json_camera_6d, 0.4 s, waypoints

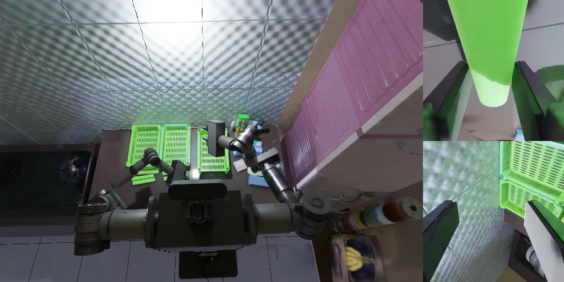R -31 -36 1135, -45 -20 87, 0 98 22, 40. L -144 249 1411, 49 50 72, 20 -86 46, 23. Camera 1419, 0 -46 -89
{"right": {"position": [-0.031, -0.036, 1.135], "rotation": [0.893, -0.096, 0.440, -0.004, 0.975, 0.222], "gripper": 0.040}, "left": {"position": [-0.144, 0.249, 1.411], "rotation": [-0.849, 0.085, 0.521, 0.197, -0.864, 0.463], "gripper": 0.023}}

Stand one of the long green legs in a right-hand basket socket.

{"right": {"position": [-0.032, -0.037, 1.133], "rotation": [0.893, -0.096, 0.440, -0.004, 0.975, 0.222], "gripper": 0.040}, "left": {"position": [-0.146, 0.226, 1.371], "rotation": [-0.870, 0.228, 0.436, 0.049, -0.843, 0.536], "gripper": 0.021}}
